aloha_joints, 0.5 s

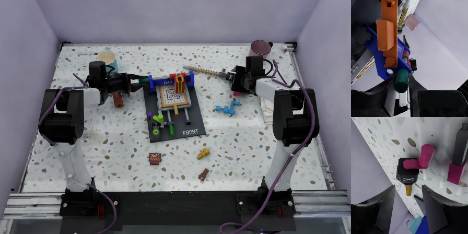R joints 4 114 71 -6 3 104, 513 -242 54, 66 0 -76, -74 20 -64, 50. L joints -3 116 63 19 52 -102, 455 127 116, 48 -81 -34, 69 10 72, 18. Camera -168 10 949, 48 0 -88, -1 -100 0
[-0.058, 2.025, 1.102, 0.338, 0.900, -1.788, 0.21, 0.065, 1.982, 1.241, -0.111, 0.049, 1.816, 0.57]

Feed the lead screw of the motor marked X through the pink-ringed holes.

[-0.058, 2.025, 1.102, 0.338, 0.900, -1.788, 0.00, 0.078, 2.076, 1.301, -0.070, 0.062, 1.835, 0.58]
